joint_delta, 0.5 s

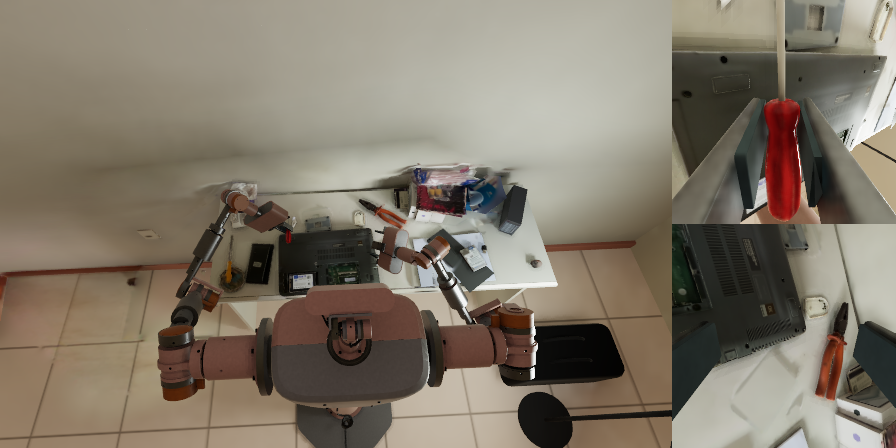R joints 122 -78 -117 -117 25 95 -41, 433 -135 163, 58 35 -74, 82 -25 52, 77. L joints -123 -77 122 -88 -58 90 -42, 535 194 107, -1 -58 -82, 9 -81 58, 17. Camera -156 27 1384, 48 -1 -87, -4 -100 -1

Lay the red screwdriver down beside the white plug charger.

R334642691460620423562501 L409543652582583544967483
